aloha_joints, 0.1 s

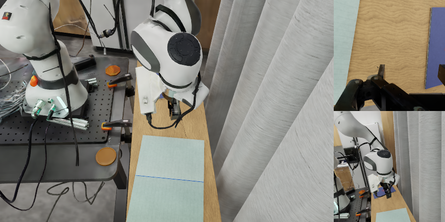R joints -2 4 -20 -150 32 138 -55, 369 -89 117, -5 36 -93, -11 93 36, 79. Camera 340 -615 748, 2 62 -79, 100 -3 0
[-0.028, 0.067, -0.345, -2.611, 0.550, 2.415, -0.957, 0.89]

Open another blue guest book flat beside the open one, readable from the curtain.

[0.028, -0.009, -0.291, -2.701, 0.570, 2.494, -0.869, 0.90]
